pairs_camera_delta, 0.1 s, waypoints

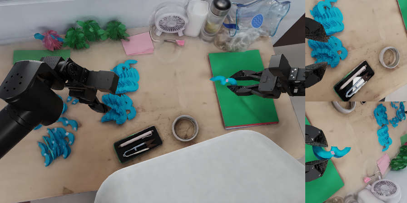R 272 -65 878, -66 -7 74, 35 -91 23, 26. L -135 -3 819, 37 30 88, -21 95 -23, 43. Camera 920, 0 -25 -97

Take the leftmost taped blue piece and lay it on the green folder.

R: position x=+35 y=-1 z=+14 rotation rx=-0.5 ry=+1.2 rz=+4.0 grip=-26 | L: position x=-35 y=+7 z=+5 rotation rx=+0.1 ry=-1.2 rz=+1.6 grip=+1
